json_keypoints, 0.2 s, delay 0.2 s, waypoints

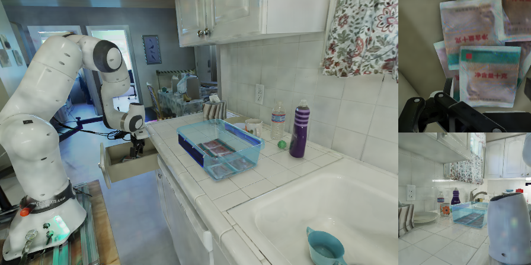R 363 409 -132, -13 15 -98, 66 75 2, 88. Camera 156 -695 438, 47 79 -38, 84 -53 -7
{"arm": {"points": [378.4, 391.5, -14.4, 327.0, 368.6, -133.3, 398.1, 449.5, -130.8]}}

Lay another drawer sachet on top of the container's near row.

{"arm": {"points": [381.7, 396.0, -35.0, 330.7, 371.7, -153.9, 402.3, 452.6, -152.1]}}
